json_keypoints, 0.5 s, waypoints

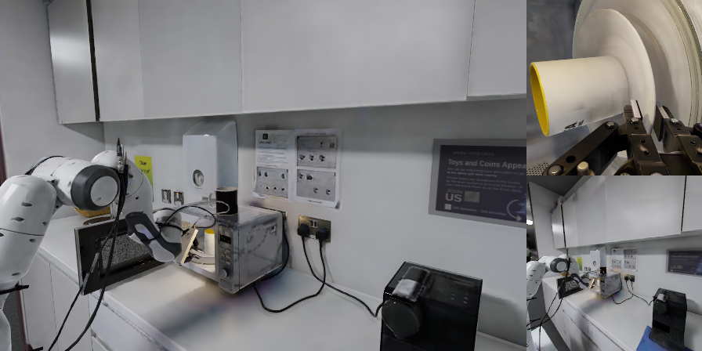R 734 171 73, 83 -4 -56, -56 3 -83, 17. Camera -102 -756 579, 81 57 -14, 58 -82 0
{"arm": {"points": [634.4, 176.0, 140.6, 744.0, 170.5, 88.8, 723.4, 171.8, 58.2]}}

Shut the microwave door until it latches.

{"arm": {"points": [592.3, 176.8, 156.0, 701.3, 170.6, 103.1, 680.9, 171.9, 73.3]}}
